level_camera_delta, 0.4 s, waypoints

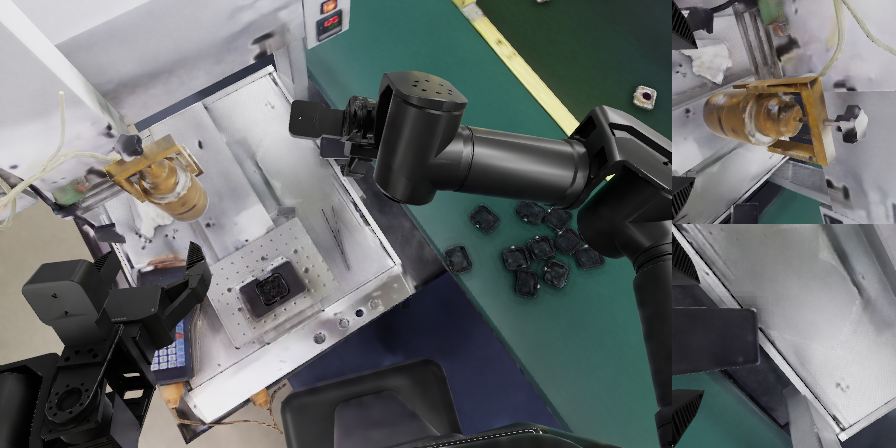R 24 717 342, -20 93 31, 9 -30 95, 82. L -227 543 113, -7 59 81, 99 -2 11, 94. Camera 754, 0 97 25, 100 0 0

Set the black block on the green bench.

R495500501501498498501
